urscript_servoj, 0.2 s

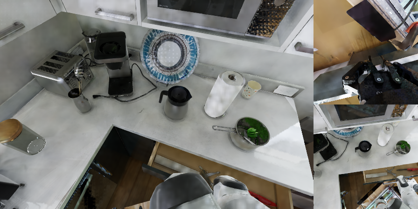R joints -40 4 -44 -161 32 165 -64, 9 -375 -87, 8 -5 -100, 79 61 3, 33. Camera 95 -42 815, 57 -13 -81, -21 -98 0
servoj([-0.7053, 0.0729, -0.7652, -2.8132, 0.5596, 2.8865, -1.1202])
rq_move(160)

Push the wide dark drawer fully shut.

servoj([-0.7327, 0.1231, -0.6404, -2.7434, 0.8410, 2.8724, -1.2874])
rq_move(159)
